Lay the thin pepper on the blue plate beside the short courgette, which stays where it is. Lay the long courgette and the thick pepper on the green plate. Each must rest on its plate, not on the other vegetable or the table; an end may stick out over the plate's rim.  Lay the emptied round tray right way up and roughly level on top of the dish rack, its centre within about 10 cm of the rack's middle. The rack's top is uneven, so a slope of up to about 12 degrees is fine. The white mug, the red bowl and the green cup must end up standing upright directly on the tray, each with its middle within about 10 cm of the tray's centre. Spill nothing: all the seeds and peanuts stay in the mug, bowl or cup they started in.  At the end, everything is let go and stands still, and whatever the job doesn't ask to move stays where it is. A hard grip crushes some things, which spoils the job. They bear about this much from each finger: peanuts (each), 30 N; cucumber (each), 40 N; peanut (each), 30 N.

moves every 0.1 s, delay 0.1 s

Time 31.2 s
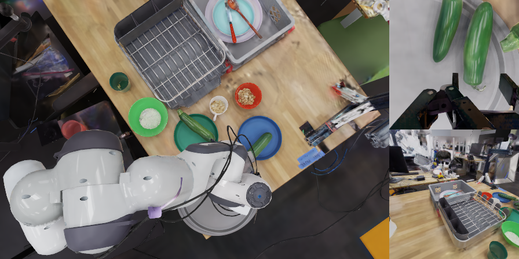C586 R544772221500600500594500535056e456630235

R501502501
hold
R499497500
R499497500
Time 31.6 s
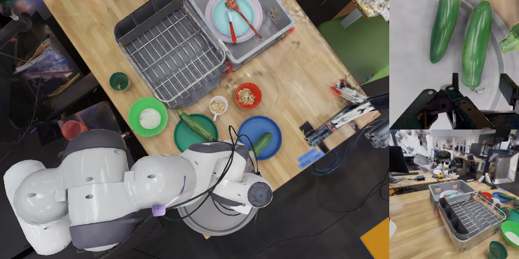C586 R545774222500600500594500535056e457631235

R498498500
R498498500
R498498500
R498498500
R498498500
R498498500
R498504500
R497510500
R497522499
R497534499
R499538498
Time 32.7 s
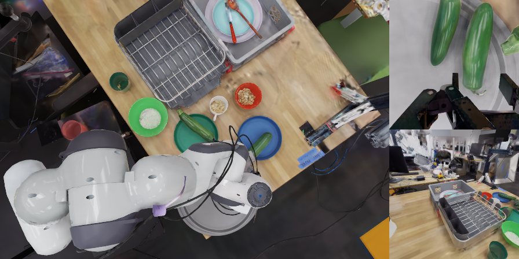C586 R543775222499600501594501535056e458632235

R503538497
R506531497498500498500
R509525498498500497500
R510517498498500497500
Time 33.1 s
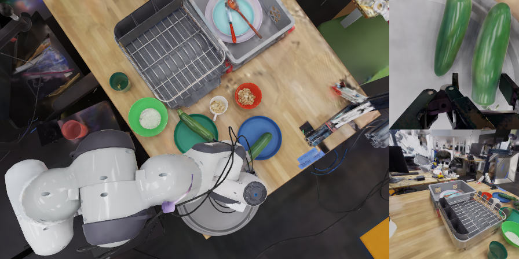C586 R541784222497600501594502535056e461636235

R510512498498500497500
R510508498499500497500
R509507498499500497500
R509507498499500497460
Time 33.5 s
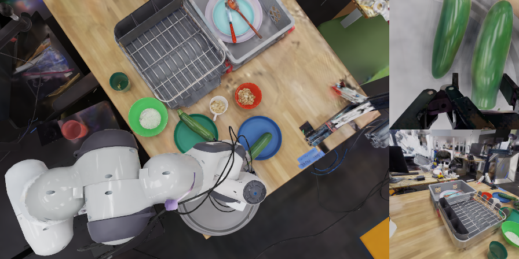C586 R542785222498600501594502534056e462637235

R508508498499500497460
R506508499499499498460
R504507499499499499460
R502499500499500500465
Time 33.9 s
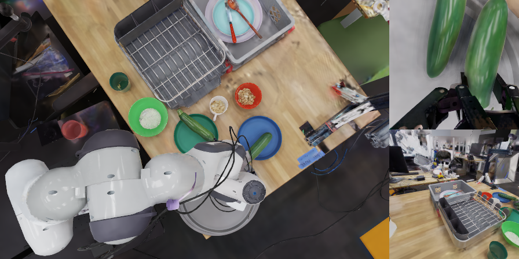C586 R543786222500600500594500534036e463638235

R501493500499500500465
R499481502499500500465
R498469502
R496463502
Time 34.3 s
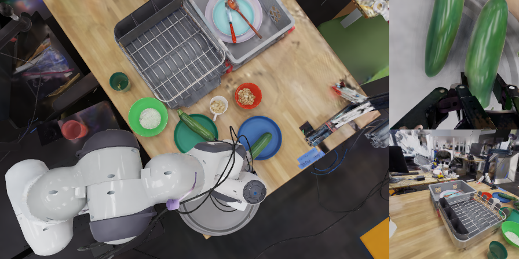C586 R544786222500600500594500535036e463638235

R493459502
R488466502
R485475500499501503490
R483482499499501503490
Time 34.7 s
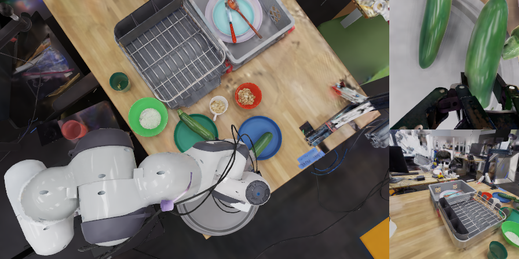C586 R547779223503600501594497535036e460635236

R483487498499501504490
R483488498498501504490
R485488499498501504490
R487488500499501503490
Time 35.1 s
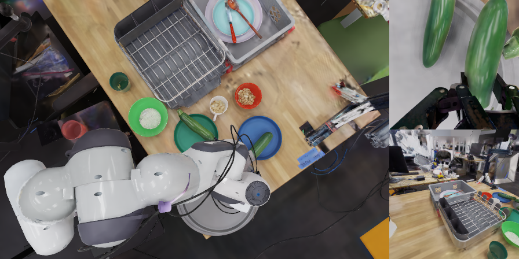C586 R546778222502600500593498535036e459634236

R491490501
R495494501
R498498499
R500501499
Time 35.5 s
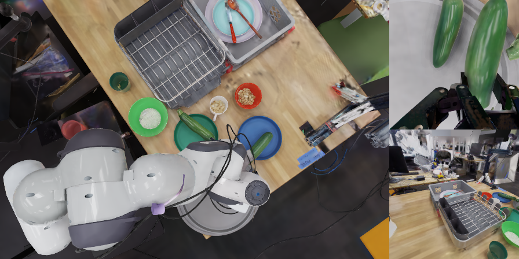C586 R543775223500600500594500535036e457631235

R501503499
R502503500
R503502500
R503502500
R503502500
R503502500
R503502500
R503502500
R500494502
R498486504
R482475516500495499490
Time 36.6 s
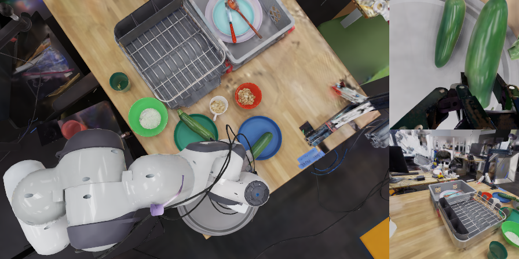C586 R542774222499600500594501535036e456630235

R465465528500491500490
R445467541501486500490
R430472548502484500490
R422485550503482500490
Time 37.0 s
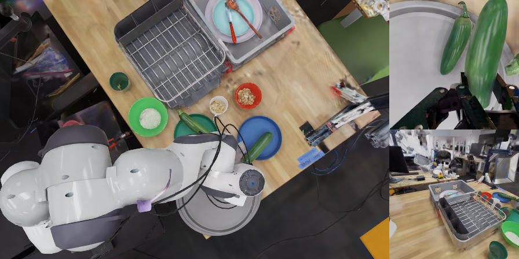C586 R536769230499600498590502544036e450625237

R420496547503481499490
R422510544502480499490
R426520541502479499490
R438529533502482498490
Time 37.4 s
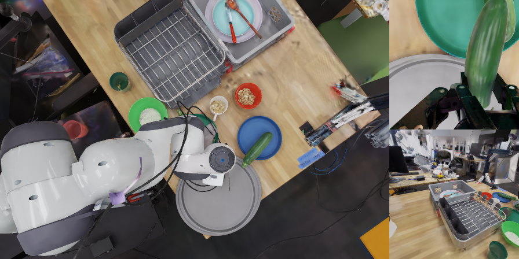C586 R514769246497600499581503559036e440618238

R450535526502486498490
R470535513502492498490
R486536504502495498490
R498530497502498498490
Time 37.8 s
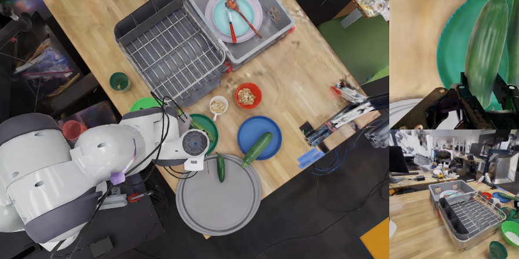C586 R499779256498600499572502569036e439619242

R504525494
R506515495
R507508498
R506503500
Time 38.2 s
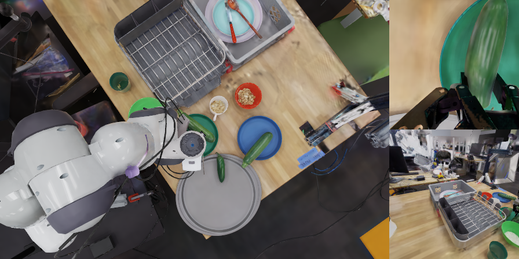C586 R497786255497600499572502570036e444623244

R506502500
R506502500
R506502500
R504502500501499499514
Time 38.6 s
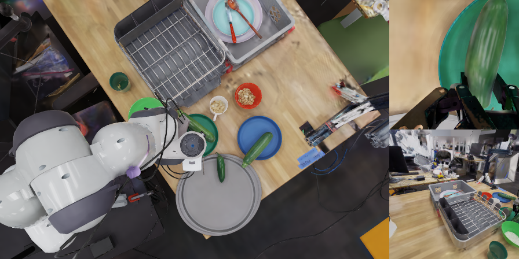C586 R498786255498600500572501570036e445623243

R502502499500499499512
R502502499500499499512
R500502499500499500505
hold
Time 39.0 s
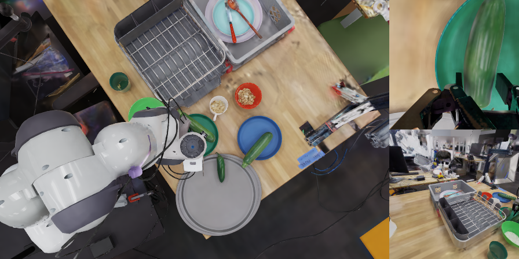C586 R499787255499600501571500570048e445624243

hold
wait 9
R499489500
R499480500
R501465498500501500500
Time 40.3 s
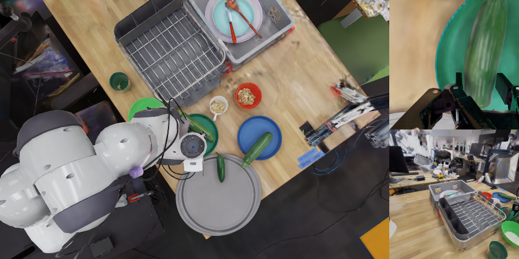C586 R499787255499600501571500571047e445624243

R502452496499502501500
R511446486499512501500
R519444478499521501500
R528453468499530501508
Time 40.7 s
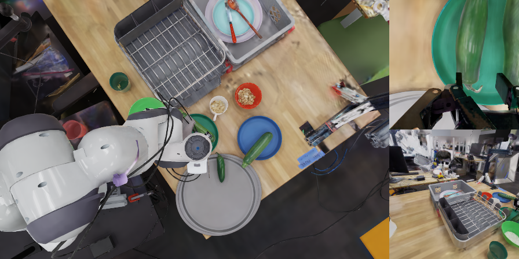C586 R504775253500600501574499567047e439618241

R536463462499535501508
R543479459498537501508
R548493458497538501500
R545511462497535501500
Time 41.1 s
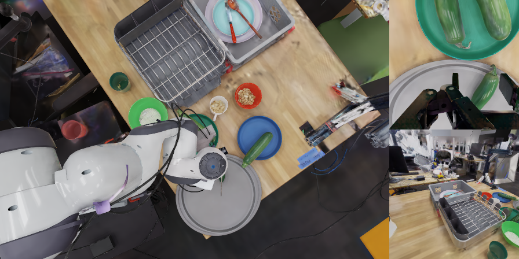C586 R515764242501600502592498539057e436615235

R542525465497532502500
R531535475497523502500
R523538483497515502500
R514530493497509502500
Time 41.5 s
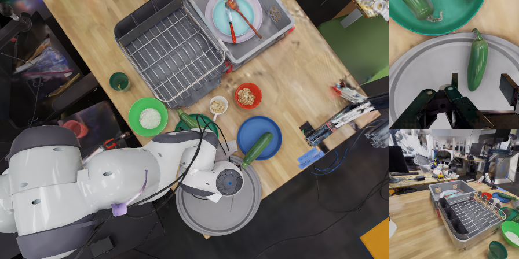C586 R525767232501600502599499513057e442619236

R510520499498506501500
R508510501499504500500
R507505501499504500500
R506503500499504499500
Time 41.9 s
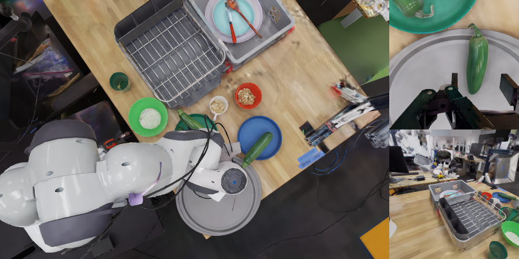C586 R527773231499600500600501510057e447623239

R504503499499504500500
R503504499
R502504499
R501503499
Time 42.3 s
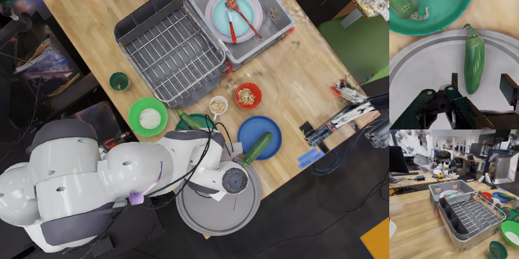C586 R528773231500600500600500507057e448624239

hold
hold
hold
hold
